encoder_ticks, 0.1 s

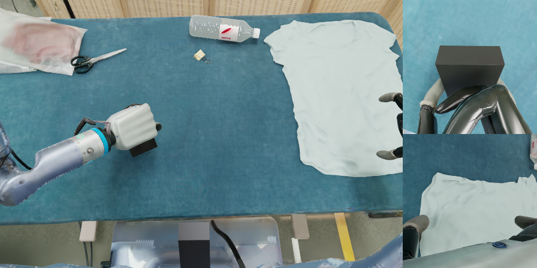R joints 4 -65 0 -97 -87 91 -9, 311 -396 194, 46 39 -80, 87 -3 49, 100, tips -6 72 141, -10 160 142, -27 84 109, -35 83 78, -49 86 64. L joints -75 -84 35 -105 59 82 66, 370 148 88, 18 4 -98, 43 -90 4, 65, tips 27 79 131, 43 134 145, 49 71 98, 49 79 70, 60 81 55. Camera 10 0 734, 47 -2 -88, -2 -100 1
2091,1309,2050,947,1052,3081,1941,100,-6,72,141,-10,160,142,-27,84,109,-35,83,78,-49,86,64,1195,1095,2446,851,2722,2981,2804,65,27,79,131,43,134,145,49,71,98,49,79,70,60,81,55

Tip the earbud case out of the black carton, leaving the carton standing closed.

2091,1309,2050,947,1052,3081,1941,100,-5,72,141,-10,160,142,-27,84,109,-35,83,78,-49,86,64,1162,1111,2472,866,2764,2954,2791,50,27,79,132,43,135,145,49,71,98,49,79,70,60,81,55
